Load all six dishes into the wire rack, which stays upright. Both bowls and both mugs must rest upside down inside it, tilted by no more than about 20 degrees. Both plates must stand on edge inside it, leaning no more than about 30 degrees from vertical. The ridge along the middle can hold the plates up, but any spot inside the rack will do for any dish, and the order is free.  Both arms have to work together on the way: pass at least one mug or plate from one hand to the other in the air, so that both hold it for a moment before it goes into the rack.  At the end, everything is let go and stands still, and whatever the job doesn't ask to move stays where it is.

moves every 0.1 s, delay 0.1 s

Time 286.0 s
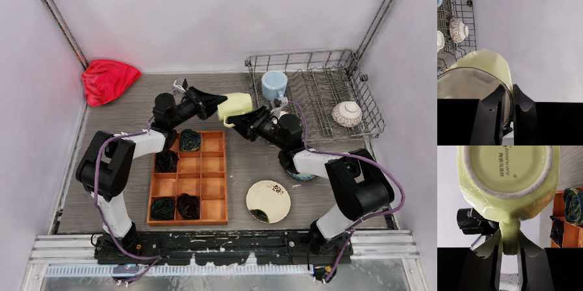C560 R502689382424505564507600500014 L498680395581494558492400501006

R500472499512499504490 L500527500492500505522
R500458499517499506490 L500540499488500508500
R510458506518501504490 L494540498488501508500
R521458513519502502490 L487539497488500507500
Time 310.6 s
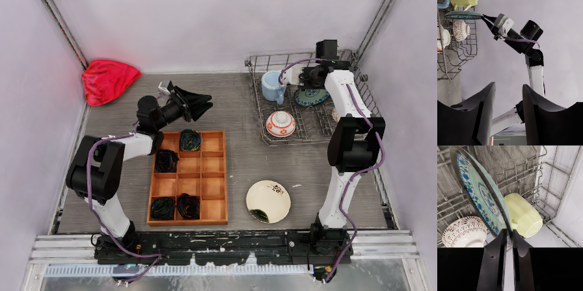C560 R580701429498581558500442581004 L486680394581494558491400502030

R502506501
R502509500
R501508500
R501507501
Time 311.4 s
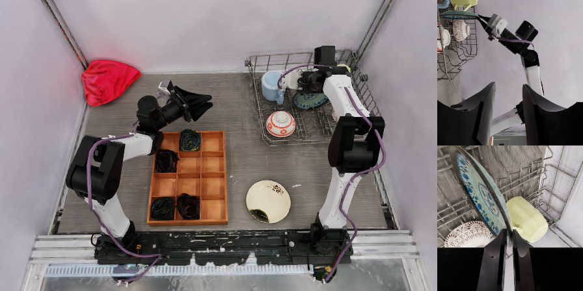C560 R580705429498581559500441581004 L486680394581494558491400502030

R501502500
R501502500
R501502500
R501502500
R501502500
R500502500
R500502500
R500502500
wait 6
R500503500
R500505500
R500504500499500499514
R500504500499500500513
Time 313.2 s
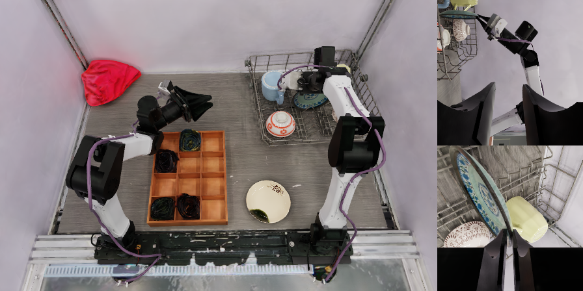C560 R580705429498581559500441581005 L486680394581494558491400502030

R500504500499500500512
R500506497
R499507496
R499507496497500500500
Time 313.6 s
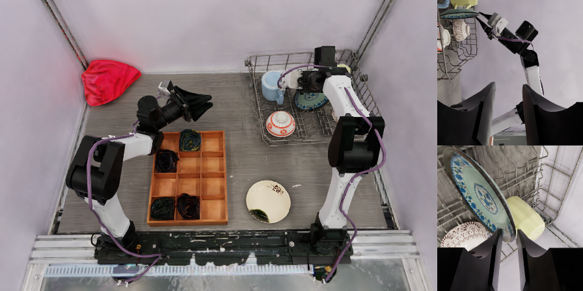C560 R580704430498579561500439579016 L486680394581494558491400502030

R499507496
R500507496
R500497488
R500487481
R500476468496501502500
R501467459496503504500
R502478445492509511500
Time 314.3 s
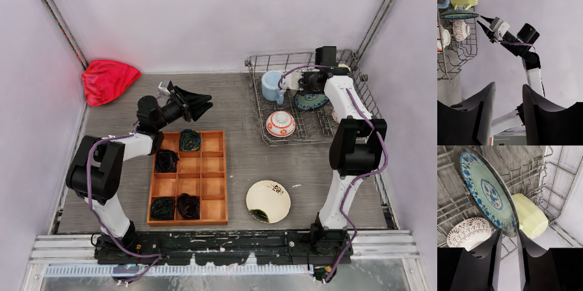C560 R580701426498581559500441581017 L486680394581494558491400502030

R504496436488515519500
R503516428482519525500
R499526427480522529500
R492526427480523531500
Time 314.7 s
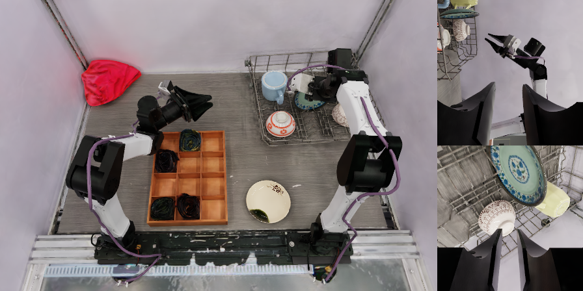C560 R583697408495585553518449584017 L486680394581494558491400502030

R486521427481524532500
R482516428482525532509
R479515429482525532509
R477517431482526531506
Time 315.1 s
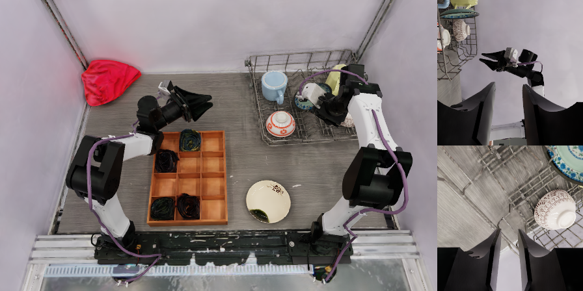C560 R583703387484590540548472583022 L486680394581494558491400502030

R475520432481526531500
R474522436480526531500
R474523439479526531500
R473524442478526530500
